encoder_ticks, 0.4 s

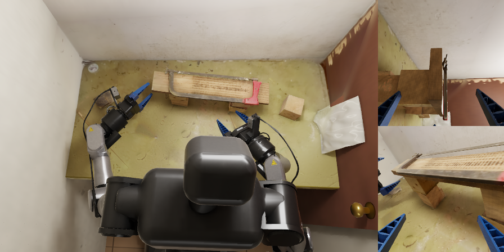R joints 19 -25 3 -126 105 -35 54, 362 -118 153, 74 62 -26, 52 -78 -35, 101. L joints -5 21 15 -83 -65 -57 -84, 464 220 169, 76 -65 -1, 0 -1 100, 101. Camera -27 28 1275, 30 1 -96, 4 -100 0
2260,1769,2077,615,3237,1648,2657,101,1987,2291,2222,1102,1305,1405,1091,101

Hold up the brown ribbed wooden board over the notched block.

2258,1761,2182,661,3185,1748,2610,101,1987,2291,2222,1102,1305,1405,1091,101
